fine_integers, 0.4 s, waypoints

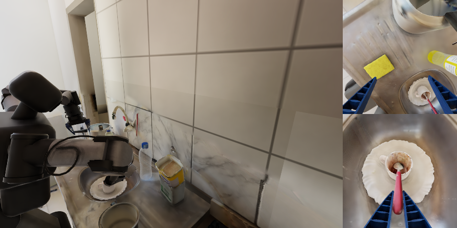R 323 -47 -2, 1 63 -77, 100 -1 0, 16. L 300 388 210, 20 7 -98, 87 -47 14, 98. Camera 16 -883 698, 66 69 -30, 73 -69 0
32260,-4737,-224,-18403,-18126,-6525,1609,29974,38773,20967,26398,15863,3160,9769

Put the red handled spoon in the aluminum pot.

32116,-6687,4487,-18387,-18115,-6538,44,29986,38782,20981,26415,15861,3165,9788
